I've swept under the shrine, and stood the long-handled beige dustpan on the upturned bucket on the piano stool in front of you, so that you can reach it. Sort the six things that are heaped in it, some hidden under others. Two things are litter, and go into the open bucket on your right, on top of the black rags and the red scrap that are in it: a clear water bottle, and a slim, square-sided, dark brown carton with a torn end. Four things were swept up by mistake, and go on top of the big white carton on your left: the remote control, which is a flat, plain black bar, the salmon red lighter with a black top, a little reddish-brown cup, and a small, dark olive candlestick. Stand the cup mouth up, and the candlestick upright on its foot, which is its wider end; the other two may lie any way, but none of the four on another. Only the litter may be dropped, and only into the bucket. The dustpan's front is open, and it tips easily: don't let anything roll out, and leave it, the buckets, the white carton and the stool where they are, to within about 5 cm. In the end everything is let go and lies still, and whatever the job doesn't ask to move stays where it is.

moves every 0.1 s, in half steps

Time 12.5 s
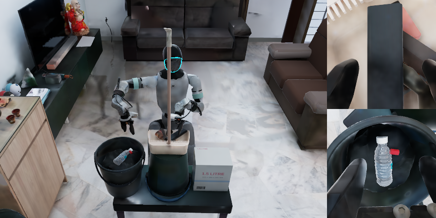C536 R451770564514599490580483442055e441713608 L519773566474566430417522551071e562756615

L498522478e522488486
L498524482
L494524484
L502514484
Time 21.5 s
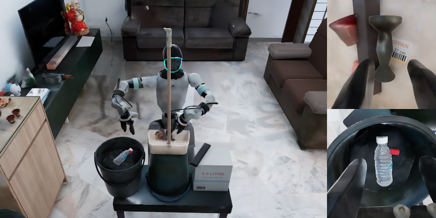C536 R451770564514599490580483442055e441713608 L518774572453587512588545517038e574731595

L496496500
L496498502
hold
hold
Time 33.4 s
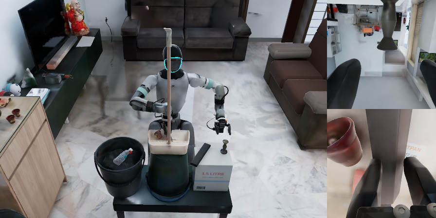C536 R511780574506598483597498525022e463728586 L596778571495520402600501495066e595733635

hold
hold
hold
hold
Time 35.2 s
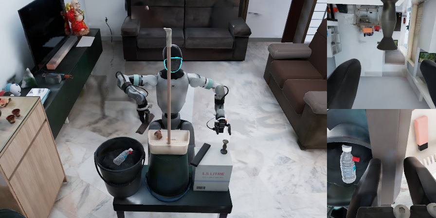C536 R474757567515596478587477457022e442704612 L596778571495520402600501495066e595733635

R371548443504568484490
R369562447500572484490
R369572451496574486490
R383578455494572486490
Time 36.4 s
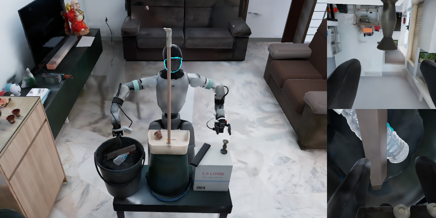C536 R437785550508591459515458410049e442720606 L596778571495520402600501495066e595733635

R486502506500504502505
R486502506
R488502506
R490500504
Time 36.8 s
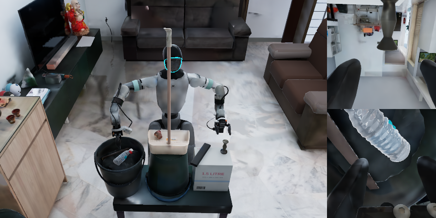C536 R436785550507591459515458410051e442720606 L596778571495520402600501495066e595733635

R492500504
R494500502
hold
hold
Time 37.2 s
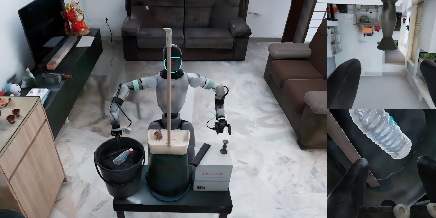C536 R435785550506591459514458410051e442720607 L596778571495520402600501495066e595733635

hold
hold
R502478500 L482494496506498506500
R500456500 L464486492512494512500
R504434508 L434480489520492520500
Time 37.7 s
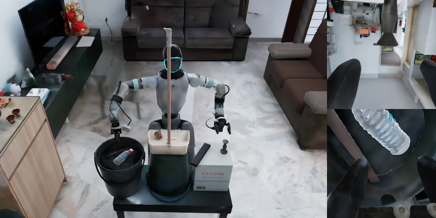C536 R434780552505591460514459410051e441716608 L595775569499523403600505500066e596729634

R506422512 L410478487526490528500
R508428516 L386470483532488532500
R512442516 L370464483536486532500
R512468510 L358458486540486530500
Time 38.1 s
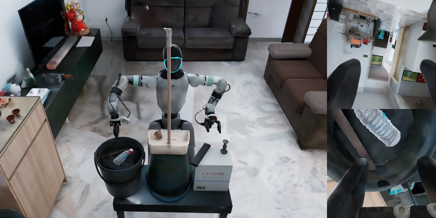C536 R433768555505591459514459410051e440708613 L577768565503539408597521512066e598722630

R510488502 L356456490542486530500
R506498498 L358462502544490526500
R500496498 L364468510546494521500
R502496498 L370476521548496515500
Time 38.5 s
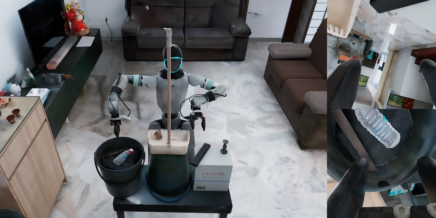C536 R434768555506591459514459410051e440707614 L551760562502561421591531526066e593727617

R500496496 L370482527550498513500
R500498498 L386496531544498510500
L406506527538496506500
L400528531540492506500
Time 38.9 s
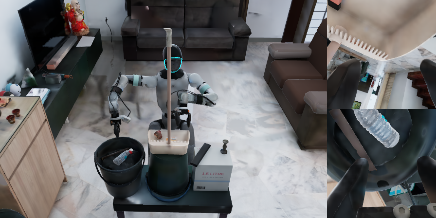C536 R434768555506591459514459410051e440707614 L529758566496578437589531533066e576729597

L384546539544490508500
L382554543540486508500
L392544535532484508500
L408534527524484508500
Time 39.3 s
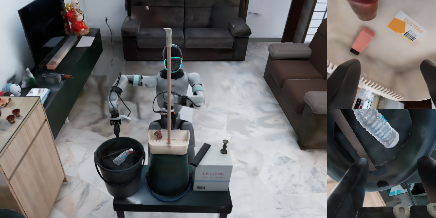C536 R434767555506591459514459410051e440707614 L508767574496590457586526545066e555728589

L416528523518486508500e414500505
L430518517512488508500e430490507
L440516517510492506500
L464508508506494506500
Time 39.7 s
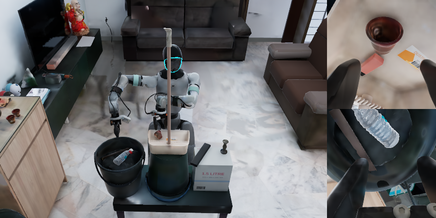C536 R434768555506591459514459410051e440707614 L497771577497594465582523553066e543728591

L480498502
L488494500
L486492502
L486492502498504504500
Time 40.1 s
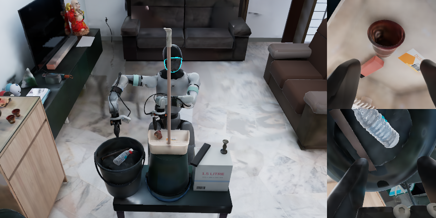C536 R434768555506591459514459410051e440707614 L497772577497594466581523554066e542728591

L488492502
L490494500
L492496500
L496496500
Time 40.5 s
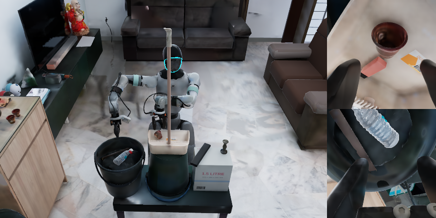C536 R434768555506591459514458410051e440707614 L496771577495594465581524553066e542728591

hold
hold
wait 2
L496512506500500500506
L494522508502500502506
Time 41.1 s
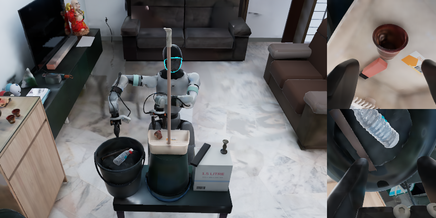C536 R434768555506591459514458410051e440707614 L495772578494594466581524553070e541728591

L494532510
L498524506e494496500
L500524498e494492500
L502530494
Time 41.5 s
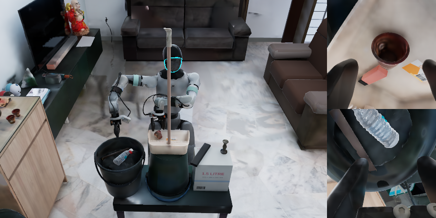C536 R434768555506591459514458410051e440707614 L494776578493593465581526553072e540729592

L500536492
L500530490
L500528490
L500528492
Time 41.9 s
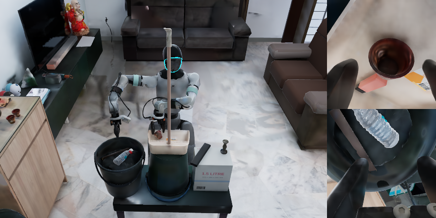C536 R434768555506591459514458410051e440707614 L494781577493594465581525553072e540731593

L500524496
L500514498500500498460
L500508500500500498460
L502506500500500498460
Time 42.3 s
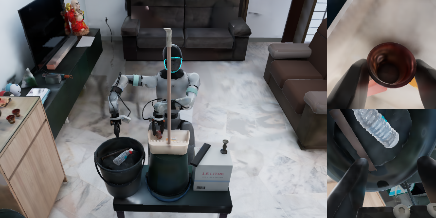C536 R434768555506591459514458410051e440707614 L493783576494594465581525553048e540732593

L502504500500500500460
L502504502500500500460
L502504502500500498460
L502490502
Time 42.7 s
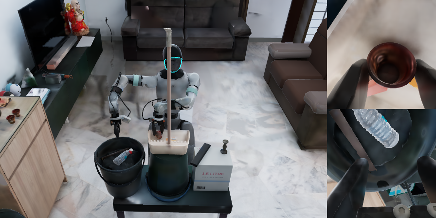C536 R434768555506591459514458410051e440707614 L493782576494593465581526553048e540732593

L504474502
L502448502
L500432502
L498452504
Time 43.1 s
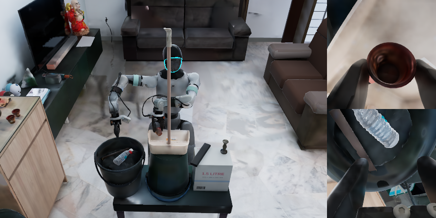C536 R434768555506591459514458410051e440707614 L493774576494593464582525552048e540728591

L498478506e500478494
L500494504e500486496
hold
hold
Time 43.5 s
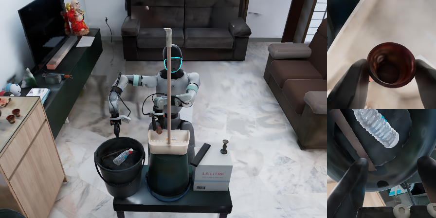C536 R434768555506591459514458410051e440707614 L494773577495594466581524553048e539725591

L498496498
L498496498
hold
hold
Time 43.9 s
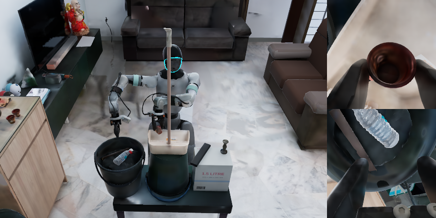C536 R434768555506591459514458410051e440707614 L493773577494594465581524553048e540725591

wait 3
L516490486502492510490
L532480472502484520490
L552466457504472534490
L559456453504468544490
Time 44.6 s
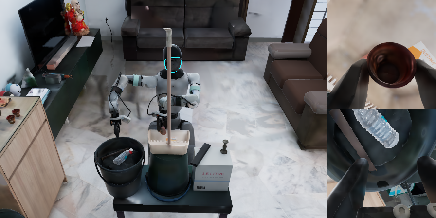C536 R434768555506591459514458410051e440707614 L502769570487593467569533564048e551726589

L575442445501458554490
L585430443499454560490
L589424443493450562490
L591422441489448562490
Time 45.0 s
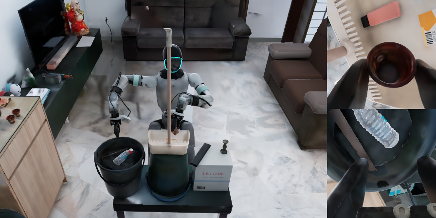C536 R434768555506591459514458410051e440707614 L520760559468585458530551581048e572730595

L589428443485446562490
L593432439483442560490
L591450439483440558490
L591464439485438556490
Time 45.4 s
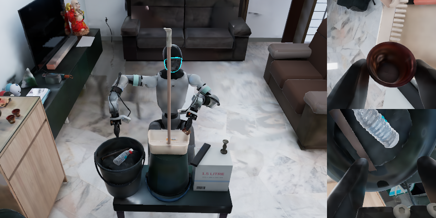C536 R434768555506591459514458410051e440707614 L537752550460568439479558579048e582738606

L589494443487436554490
L587514445489434552490
L583536451493432548490
L581548453495430546490
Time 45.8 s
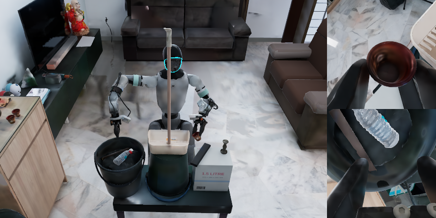C536 R434768555506591459514458410051e440707614 L552757541470554421432546557048e577749615

L576564461497430546490
L574572467498430544490
L570578473500432542490
L566580477502432542490
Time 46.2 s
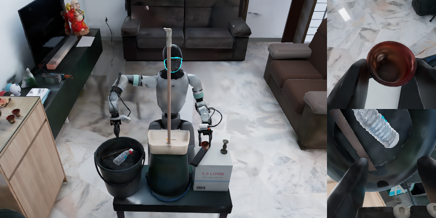C536 R434768555506591459514458410051e440707614 L565771536493549413404521519048e566757618

L558582485504440538490
L550580489504448532490
L536568492500466520490
L520560492498480514490
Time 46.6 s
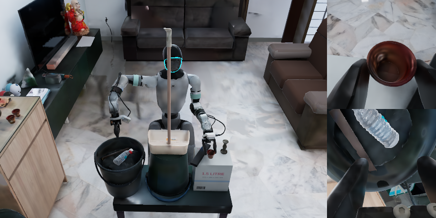C536 R434768555506591459514458410051e440707614 L574787536511553416401503489048e559758617

L506544494496494506490
L492530492
L488516492496504498490
L488508492496504498490
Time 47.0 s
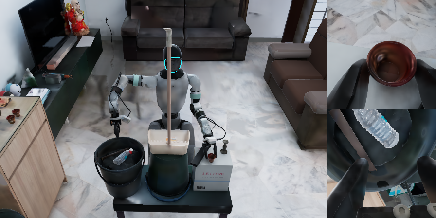C536 R434768555506591459514458410051e440707614 L576793536513553416401501485048e559757616

L488500492496504498528
L488498494498506498528
L488496496498506498523
L488490494496506498505
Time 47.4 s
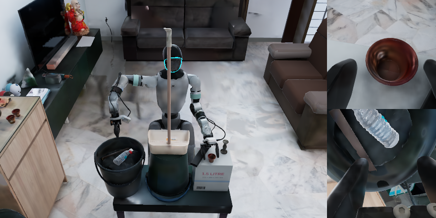C536 R434768555506591459514458410051e440707614 L576795536513553416401501485074e559757616

L488490494496506498500
L488492494496506498500
L490492494498504498500
L494496496
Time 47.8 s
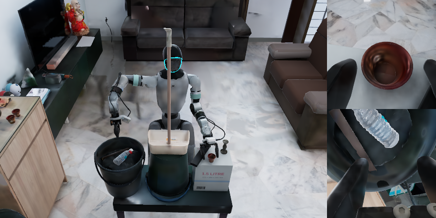C536 R434768555506591459514458410051e440707614 L575794535512552415401501487075e559757616

hold
hold
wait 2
L504480502
L508462502
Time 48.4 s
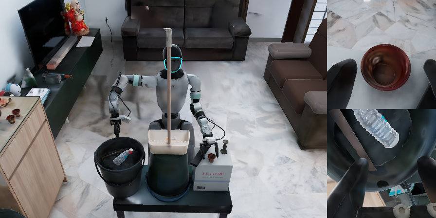C536 R434768555506591459514458410051e440707614 L575792535513552415401502486075e559757616

L498436504498508494500
L488424506498514488500
L470412508498530476500
L458406508496542464500
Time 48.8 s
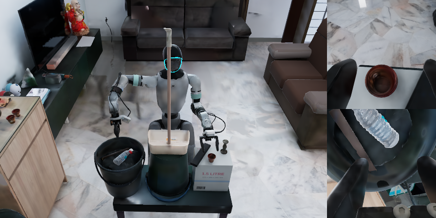C536 R434768555506591459514458410051e440707614 L572777535507548413401510498075e561757618

L446404515495554452500
L436406519495560448500
L430412523495562444500
L428416525493562444500
